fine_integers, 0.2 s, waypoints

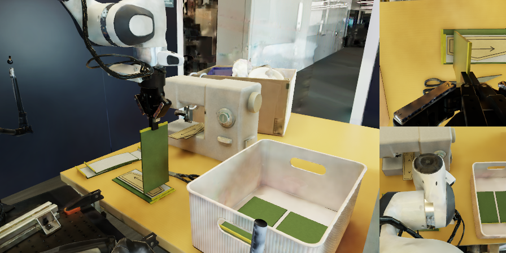R 507 76 224, 0 1 -100, -9 100 1, 3. Camera 73 -566 493, 63 70 -33, 75 -66 0
50667,7603,22420,-1466,31337,99,346

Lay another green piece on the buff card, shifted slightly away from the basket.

50420,7456,22459,-1466,31395,29,22
